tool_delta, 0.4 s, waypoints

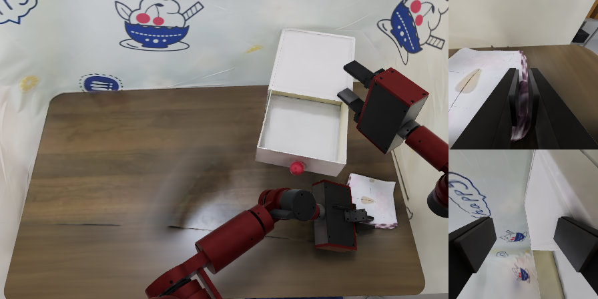R 242 561 413, -50 18 84, 9 98 -16, 66. L 318 805 174, 88 48 -6, -6 0 -100, 9. Camera 831, -3 91 42, 100 3 0

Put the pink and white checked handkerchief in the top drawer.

R499502500499500500501 L523527478498500501491
